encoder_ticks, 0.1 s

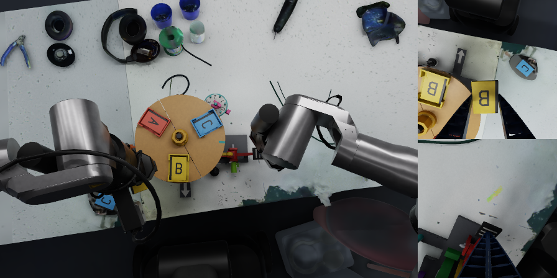R joints -53 -62 65 -106 -66 74 33, 320 -206 81, 0 2 -100, -90 -43 -1, 0. L joints -86 55 -82 -115 -87 -75 -2, 280 106 188, -15 -3 -99, -24 97 0, 39. Camera 241 -57 859, 17 -2 -99, -11 -99 0
1449,1347,2789,844,1300,2894,2425,0,1071,2679,1119,737,1058,1196,2026,39

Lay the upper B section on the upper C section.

1449,1347,2789,844,1300,2894,2425,0,1084,2684,1117,736,1047,1204,2009,33
